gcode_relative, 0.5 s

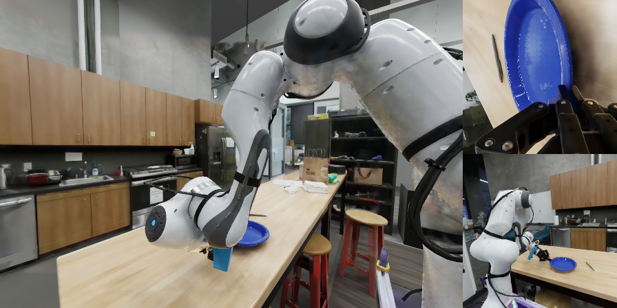R 498 -41 42, 10 -83 -55, -9 54 -84, 9. Camera 151 391 393, 61 -79 -6, -79 -62 2

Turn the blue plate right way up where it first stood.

G91 G1 X0.2 Y-0.2 Z-0.6 A0.0 B-0.2 C0.0 S0.0
